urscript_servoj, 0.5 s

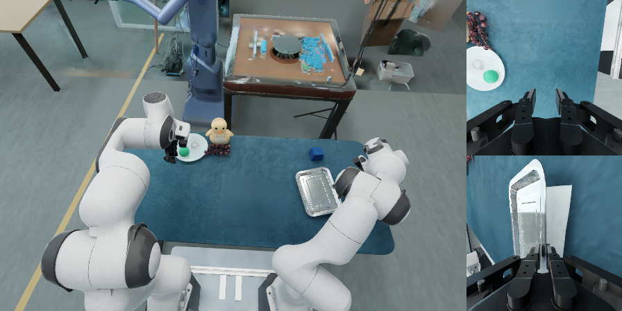R joints -37 49 -6 -84 30 92 -110, 486 -535 59, -12 71 -69, 11 -69 -72, 8. L joints -1 -19 1 -133 0 114 46, 446 251 337, -1 0 -100, -100 2 1, 30. Camera -128 0 1212, 56 0 -83, 3 -100 2
servoj([-0.6488, 0.8550, -0.1038, -1.4693, 0.5322, 1.6095, -1.9146]) # right
rq_move(231) # right
servoj([-0.0092, -0.3313, 0.0128, -2.3205, 0.0035, 1.9834, 0.8034]) # left
rq_move(165) # left

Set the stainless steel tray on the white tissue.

servoj([-0.6547, 0.9214, -0.1044, -1.4254, 0.5342, 1.6446, -1.9358]) # right
rq_move(255) # right
rq_move(166) # left
